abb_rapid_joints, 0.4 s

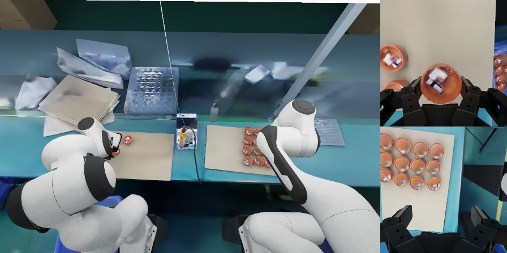R joints -1 -40 -1 -154 0 113 44, 325 -306 304, -2 2 -100, -100 0 2, 85. L joints 48 -2 -25 -154 -3 153 78, 381 466 110, 2 0 -100, -99 12 -2, 51. Camera -13 33 1141, 47 1 -88, 1 -100 0
T_ROB_R: MoveAbsJ [-0.5,-40.0,-0.9,-154.4,0.1,112.9,44.1], vmax, fine, tool0;
T_ROB_R: g_MoveTo 84.9;
T_ROB_L: MoveAbsJ [48.4,-2.1,-25.4,-154.2,-3.3,153.3,78.2], vmax, fine, tool0;
T_ROB_L: g_MoveTo 51.3;

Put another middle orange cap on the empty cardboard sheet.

T_ROB_L: MoveAbsJ [46.0,7.8,-25.2,-152.8,9.4,159.6,64.8], vmax, fine, tool0;
T_ROB_L: g_MoveTo 11.6;
